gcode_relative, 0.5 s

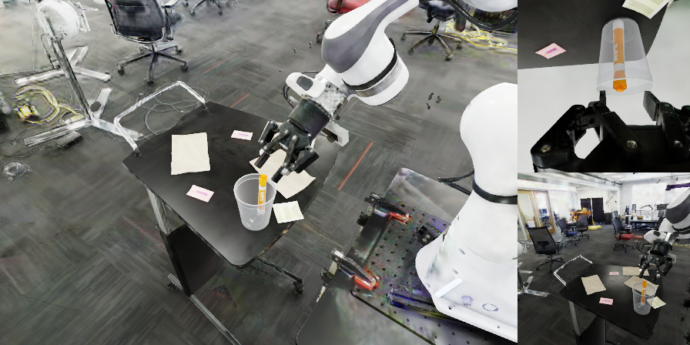R 407 79 140, 21 76 -61, -96 28 2, 49. Camera 147 475 624, 40 -56 -72, -81 -58 0

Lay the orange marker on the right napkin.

G91 G1 X-0.1 Y0.2 Z-2.8 A0.1 B-0.1 C0.3 S9.7
